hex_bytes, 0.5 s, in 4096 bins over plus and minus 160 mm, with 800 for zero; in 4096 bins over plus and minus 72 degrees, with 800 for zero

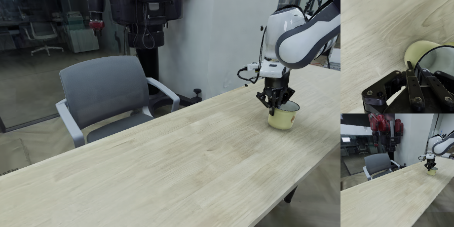R 380 387 665, 16 99 1, 98 -16 11, 10. Camera 448, -1 50 86, 100 2 0

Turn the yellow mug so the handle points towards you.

85681F72D8047DB90AFFE
